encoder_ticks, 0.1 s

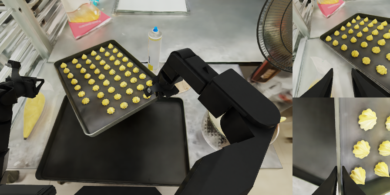R joints -84 40 82 -75 -9 86 2, 483 -233 124, -1 25 -97, 83 54 13, 8. L joints 25 -28 -4 107 33 2 -69, 525 275 178, 83 -18 -52, -21 -98 0, 32. Camera 96 -175 713, 54 0 -84, 0 -100 1
1097,2505,2976,1190,1950,3021,2076,8,2336,1731,2000,3265,2421,2074,1259,32

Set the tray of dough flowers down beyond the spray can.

1110,2482,3015,1234,1597,2931,2424,0,2336,1731,2000,3265,2421,2074,1259,34
